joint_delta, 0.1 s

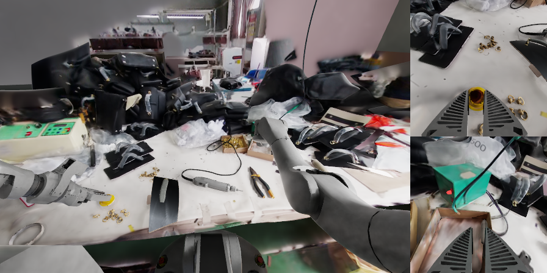R joints -44 4 2 -61 9 -51 -36, 535 -342 56, 64 -42 -64, -41 -89 18, 25. L joints 122 66 -34 -113 -47 53 -28, 203 424 46, 52 -24 -82, -43 -90 -1, 33. Base. Camera -238 23 581, 86 0 -51, 0 -100 -1

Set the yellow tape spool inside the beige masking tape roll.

R505503504460503456490501 L503503480492495517494496 B500500500
